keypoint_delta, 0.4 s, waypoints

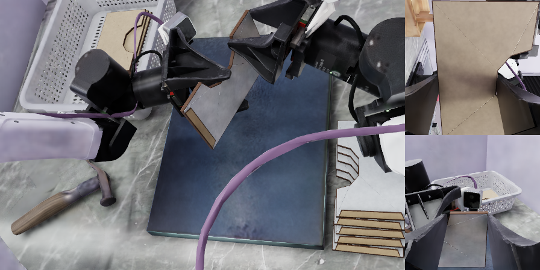R -77 444 395, -81 -26 52, 53 1 85, 49. L -118 509 353, 100 -8 3, -8 -99 8, 67. Camera 717, -26 84 47, 95 30 0

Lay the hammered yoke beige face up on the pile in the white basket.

R500500500492500489506500511 L500500501502539497497458503
